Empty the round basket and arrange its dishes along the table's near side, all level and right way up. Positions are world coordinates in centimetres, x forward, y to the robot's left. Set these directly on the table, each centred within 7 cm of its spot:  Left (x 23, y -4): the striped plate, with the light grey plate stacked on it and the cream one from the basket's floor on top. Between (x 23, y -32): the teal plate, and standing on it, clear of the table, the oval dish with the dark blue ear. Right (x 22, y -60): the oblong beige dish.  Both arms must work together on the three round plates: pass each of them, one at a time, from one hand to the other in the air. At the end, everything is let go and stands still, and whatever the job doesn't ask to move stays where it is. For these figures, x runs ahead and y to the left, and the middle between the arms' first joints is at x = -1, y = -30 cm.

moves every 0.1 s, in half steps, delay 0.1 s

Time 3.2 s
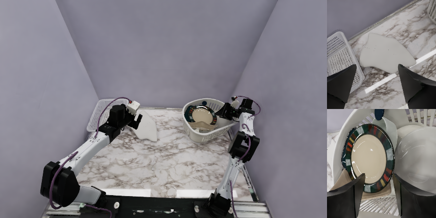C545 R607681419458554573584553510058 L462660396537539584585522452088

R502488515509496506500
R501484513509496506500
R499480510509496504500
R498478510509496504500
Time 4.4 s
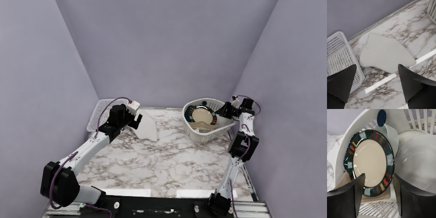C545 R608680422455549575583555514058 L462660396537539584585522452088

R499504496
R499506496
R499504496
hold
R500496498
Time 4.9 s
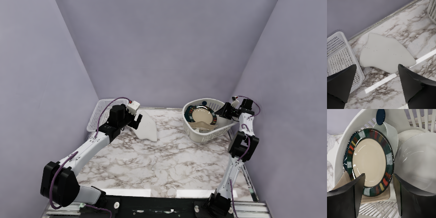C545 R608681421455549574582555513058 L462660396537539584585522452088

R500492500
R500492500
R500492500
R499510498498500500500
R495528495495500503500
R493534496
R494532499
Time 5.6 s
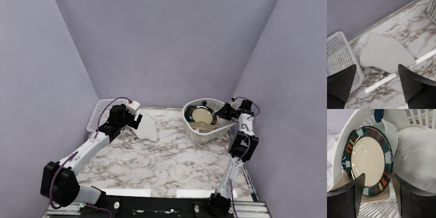C545 R607684421454550573582557512058 L462660396537539584585522452088

R495518505
R498510508505500497500
R497504512507500496500
R498498516509502496500
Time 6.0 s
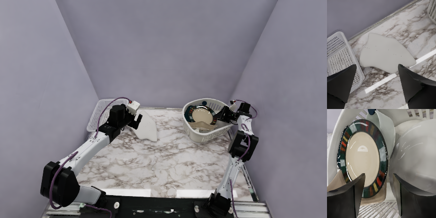C545 R607690420454551573581558511058 L462660396537539584585522452088

R498490524510502494500
R494482532512500495500
R491484537510500492500
R486490540510500494500
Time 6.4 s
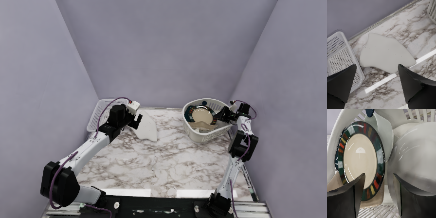C545 R608690422455549574581557512058 L462660396537539584585522452088

R483500543507500496500
R481516543
R483528541
R486536538
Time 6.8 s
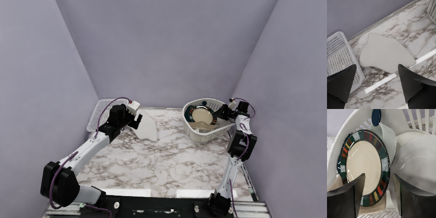C545 R606688426455547576582555515058 L462660396537539584585522452088

R488538532496500499500
R489534528
R487530526496500499500
R486532521
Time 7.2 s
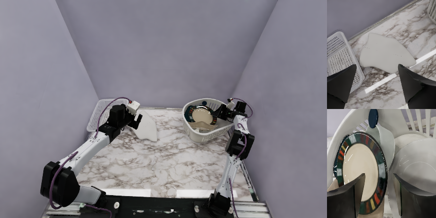C545 R605691428455547576582555514058 L462660396537539584585522452088

R486534523
R484534521494500499500
R487530517
R490522516
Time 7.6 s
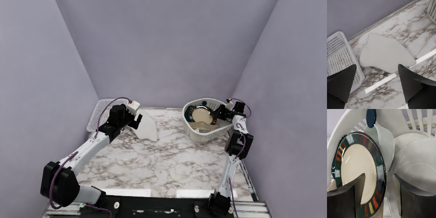C545 R604693430455547576582556514058 L462660396537539584585522452088

R491518512
R493518513
R491520510
R490522508
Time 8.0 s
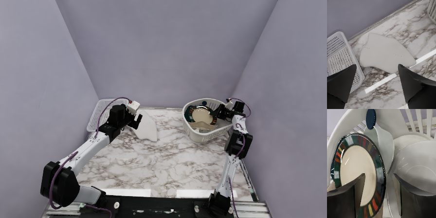C545 R604693431456547576583555514058 L462660396537539584585522452088

R491518502
R496510501
hold
R504496499
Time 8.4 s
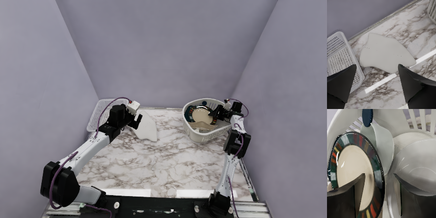C545 R603696431455549574582555513058 L462660396537539584585522452088

R504494499
R502496499
R502496499
R502496499
R502496499
R502496499
R502496499
R502496499
R502496499500502500460 L510498494496498493476
R502498499500502500460 L521498489489498485476
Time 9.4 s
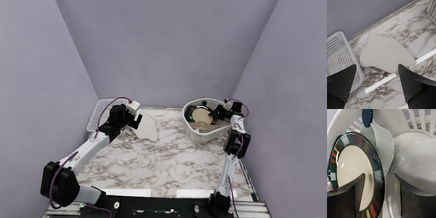C545 R603696431455550574582555513053 L462660396537539584585522452085

R502496500502500500460 L534496480482494475483
R506502501501502496473 L546490474476492465500
R507478498504504499475 L550484475473490458500
R510456494505508503476 L549482477472488456500
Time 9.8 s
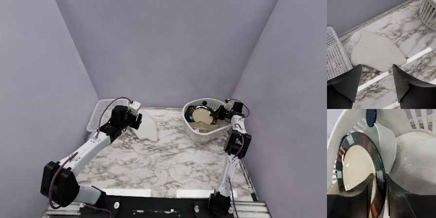C545 R603695431453547574580559513025 L467660392540542581587510452065

R511426488508510510476 L543486478472486458500
R512400485513512516477 L538488479471488460500
R512396486515512516482 L533488484476488465500
R512394486516514518489 L528488487477490467500
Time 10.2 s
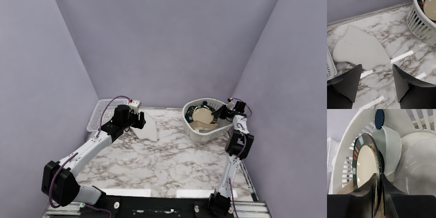C545 R603688429453544577577563511009 L473659389544545578589488457065

R508386485520512526492 L530488487479490470500
R507354481525512531492 L531486485479492470500
R509350488529508524492 L525486490484494475500
R506350493531502516492 L518486494490498483500
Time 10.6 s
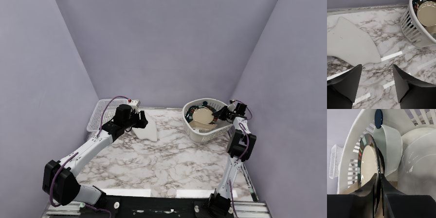C545 R603687427456542579572570503008 L476659388545547576589473464065

R499354496531496510492 L513486497495498488500
R481338495536492513492 L518486494492498483500
R473348493532490512492 L516484496493498486500
R473352491532490512492 L513484497495500488500
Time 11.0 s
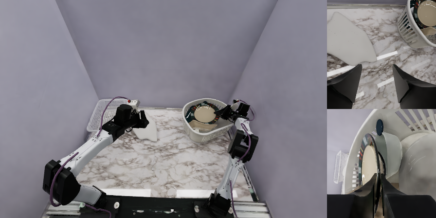C545 R606683427459538583569572501008 L477659387546548575588467467065

R476358488531488508492 L511484499498502491500
R466338489536486511492 L517484496493500486500
R466344487534486511492 L515484498495500488500
R468350488532486510492 L515484498497500489500
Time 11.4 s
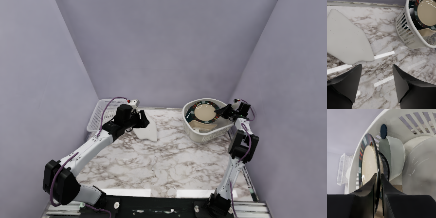C545 R606680428460534585567574502008 L478659386547548574587463469065

R467356485532484506492 L513484499498502491500
R456336485536482511492 L517484496493500486500
R456342485535482509492 L516484496495500488500
R457346483535482509492 L513484497497500489500
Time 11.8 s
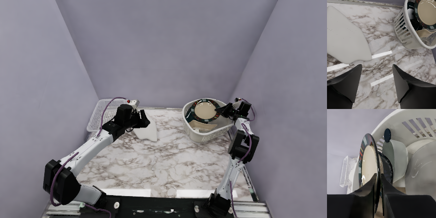C545 R606677428460531586565576503008 L479658386548548574586459471065

R457354481534480504492 L511484499498502491500
R457362481530480503492 L508486500500502494500
R459368481528480503492 L508486500
R440350475525478506492 L516484496495500488500
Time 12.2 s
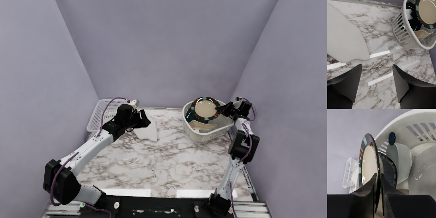C545 R606673429460527587564577505008 L479658386548548573586457472065

R442354475526478504492 L513486497495500488500
R448364479526480504492 L511488499496498491500
R437360474521478505492 L512496495491498487500
R429358472516478508492 L515496491488496483500
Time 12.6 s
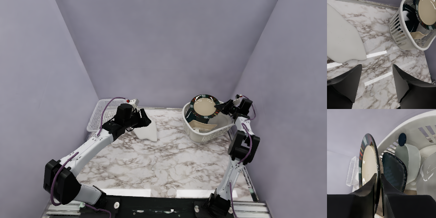C545 R602666428457524587562578510008 L481657385550547573584452474065

R438370474516482508492 L514496493489496485500
R445372474517482506492 L512496495490498489500
R432372466511480505492 L512496495489496487500
R417374454501480504492 L514496493486494482500
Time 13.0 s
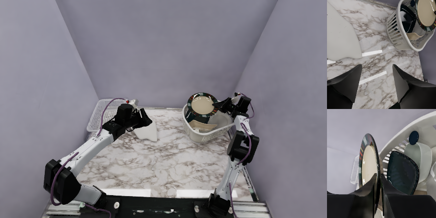C545 R596662427453523585560579511008 L482656385551547571581446478065

R426384459501480504492 L512496495487496484500
R413380453500480502492 L514496493486496482500
R430390460506482500492 L512498495489496485500
R425408454500484500492 L512496493486496482500
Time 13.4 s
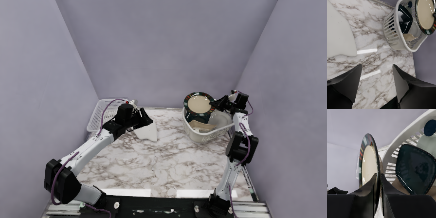C545 R588656424448528581557581509008 L484656384553548570577439483065

R416420450496484499492 L514496493485494480500
R402428446492482498492 L517496492481494477500
R415430454496484499492 L514498493485494480500
R411436453498484501492 L512500493485494480500
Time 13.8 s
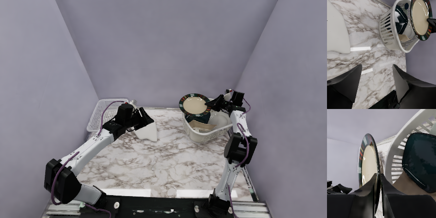C545 R577655420445536575558581504008 L485655383555547569572431490065

R413442453500486502492 L512500493483494479500
R409452450499486504492 L515502491481494477500
R423456454501486504492 L512502493485494480500
R418468457500486508492 L512504493483494479500
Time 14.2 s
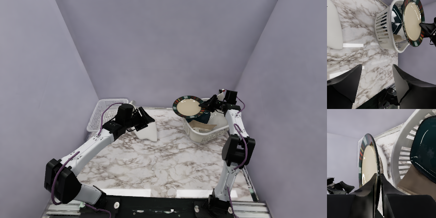C545 R566654415443541571559580502008 L487654383558547567565424498065

R417478462501488511492 L510506494483494479500
R412486463501488513492 L512508493481494477500
R424472473507490512492 L510510494484494482500
R421462478513490516492 L512510493483494479500
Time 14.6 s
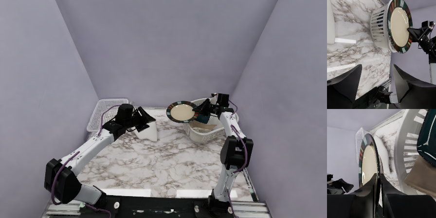C545 R555661410440546565559580498008 L488654382560547565557418506065

R426456481518492519492 L510506494483494479500
R428454482520492519492 L510506494483494479500
R429450486520492519492 L510506494484496482500
R446440493522492518492 L507508496489496485500
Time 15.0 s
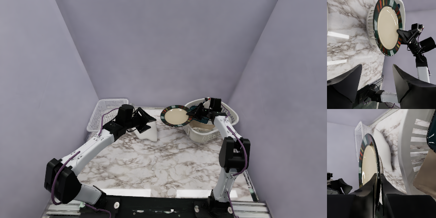C545 R545667407438546563557582497008 L489654381562546563549414515065

R456438495522492518492 L507508496489496485500
R464436497522494518492 L507510496489496487500
R464434495522494518492 L507506496491498487500
R462434495520492518492 L507504496493498488500
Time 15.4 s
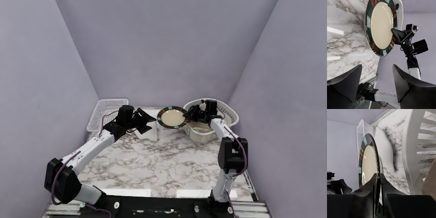C545 R541670406436544563555583498008 L490654381563546562543412521065

R463432493521492516492 L505504497493498488500
R465432493521492516492 L505506495492498490500
R469432492519492515492 L505506497494498490500
R475432494519492515492 L508506494492498490500
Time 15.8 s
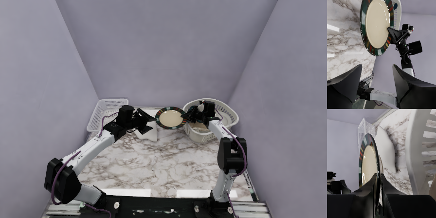C545 R537671406435542564554584499008 L491654381565545562538411525065

R481428495519492513492 L510506492491498487500
R483426496517494513492 L508506492492498490500
R483428496517494513492 L506506493496500493500
R483428494517494513492 L503506495
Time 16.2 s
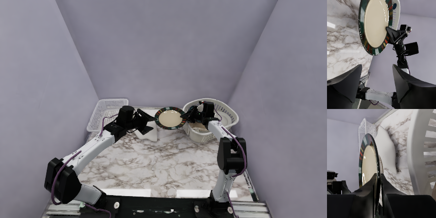C545 R536671406435541564553585500008 L491654380565545561534411530065

R485432494516492510492 L501504496
R487446495514492510492 L500504498
R489468495509492506492 L500506498
R492488500503494503492 L500504498
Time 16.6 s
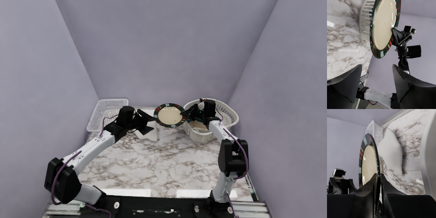C545 R535663405432534566549587506008 L492654380566545561533411530065

R497502503
R501506504
R504506507 L500494500
R504506507
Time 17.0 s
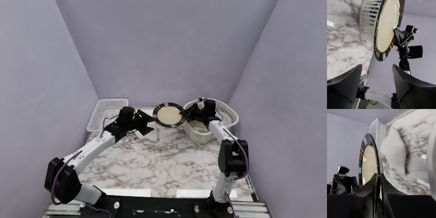C545 R534662405430532564547588509008 L492655380566544560533410530065

R504506507
R504506507
R505510505
R503514505
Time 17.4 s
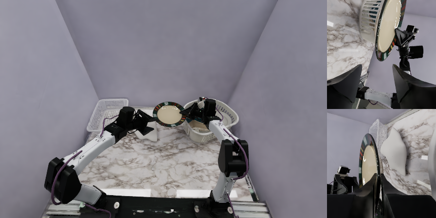C545 R534660405430531565547587510008 L492655380566544560532410530065

R503518503
R503516503
R503514505
R503512505
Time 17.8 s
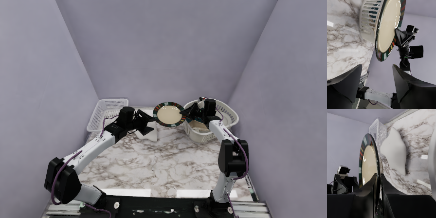C545 R534661405430531564548587509008 L492655380566544560532410530065

R503510505
R503506503
R503500503
hold
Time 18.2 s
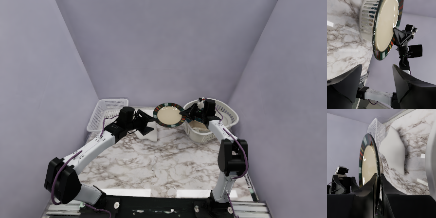C545 R534662405430533564548587508008 L492655380566544560532410530065

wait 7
L508510508
L518516519
L526524527
L534532537
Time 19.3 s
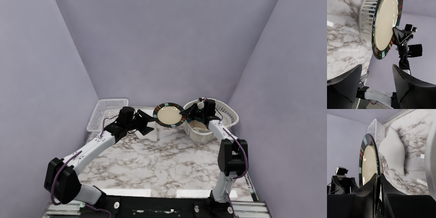C545 R534662405431533564548587508008 L492655380567544560532410530065

L534534544
L534530546
L524514537503496497500
L524508537503494497500
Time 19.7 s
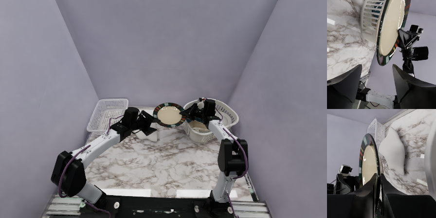C545 R534662405431533564548587508008 L497661383567546558534411531065

L522508536503494497500
L522510536503494497500
L517514531502494499500
L515516531502494499500
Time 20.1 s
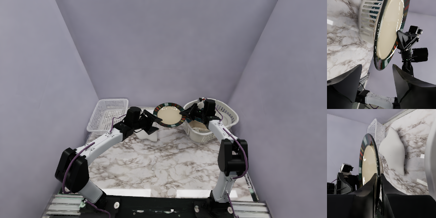C545 R534662405431533564548587508008 L499661385568545558533411530065

L515514531502494499500
L516516533
L516518533
L515514531
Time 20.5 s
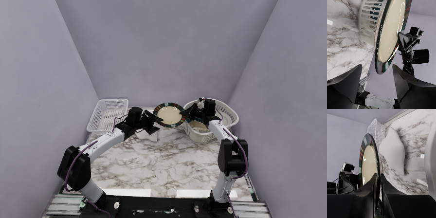C545 R534662405431533564548587508008 L501663386568545558533410530065

L512510528
L508506525
L507504522
L507506522
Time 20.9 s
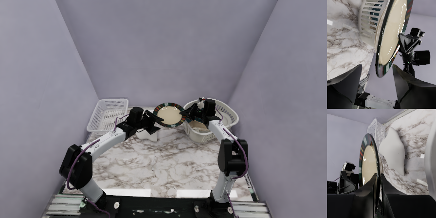C545 R534662405431533564548587508008 L502664387568544558533410530065

L507506522
L506506518
L503506511
L501500504
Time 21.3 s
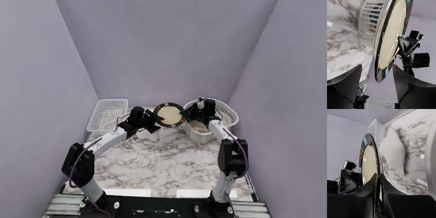C545 R534662405431533564548587508008 L502665389567544560532410530065

hold
hold
hold
hold
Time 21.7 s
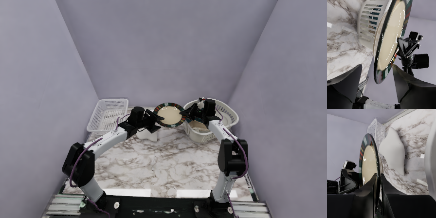C545 R534662405431533564548587508008 L502664390567544561532410530065

hold
L500500498500502500460
L500500498500502500460
L500500498500500500460
L500500498500500500474
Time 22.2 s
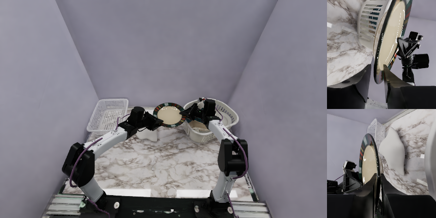C545 R534662405431533564548587508008 L502664390567544561532410530024

L500500498500500500479
L500502498500500502493
L500502498500502502492
L500502498500502502492
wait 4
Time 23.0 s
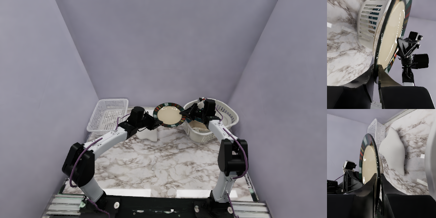C545 R534662405431533564548587508008 L502664390567544561531410530009

hold
hold
hold
R500502500500500500537
R500502500500500500537
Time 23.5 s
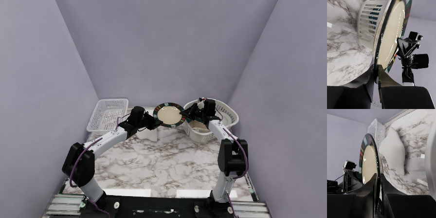C545 R534662405431532564548587508010 L502664390566544561532410530009

R500502500500500500532
R502512500 L500488502
R502512500 L500486502
R502512500 L500486502
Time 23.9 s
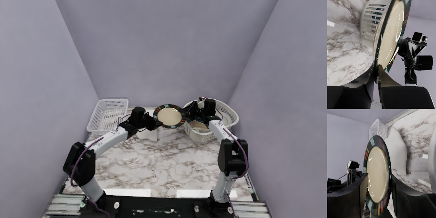C545 R534661405430531564547588508045 L502666390566546559533411532009

R502512500 L500486500
R517506488 L500486500
R531500475 L500488500
R550492457 L500488502
R569482441 L500488500
R560484441 L500488502
R560480451497498495500 L483494494505496495492
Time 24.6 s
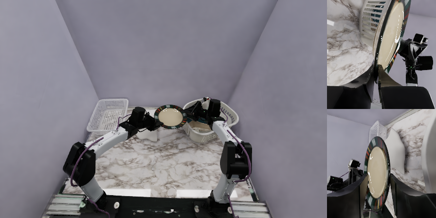C545 R541657402432530566547588509045 L504666389568545558534411530009

R557480461495496497500 L467500485506496491493
R566484469489494495500 L456500477509496488493
R553506478482496498500 L467462483517498482493
R556520481478496497500 L469420486530500472493
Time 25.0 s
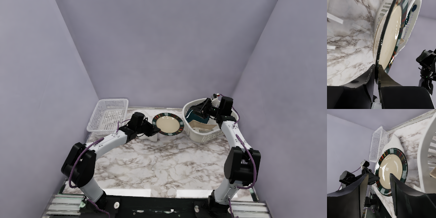C545 R552646399433525570550585517045 L497680384562556555540417539008

R558536484471496499500 L467394483540502465493
R569534487469496498500 L457396475543504461492
R558544492471496501500 L469402482540506463492
R565568498465496499500 L472412481537508466492
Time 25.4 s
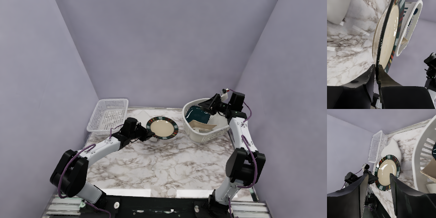C545 R563637398435525572553582519045 L488681379561552559536415538009

R564588502461496500500 L471420476535510468492
R576588511459496498500 L461428465533512469492
R559586503463496501500 L472426472532512471492
R555602504461496500500 L471426474532512473492
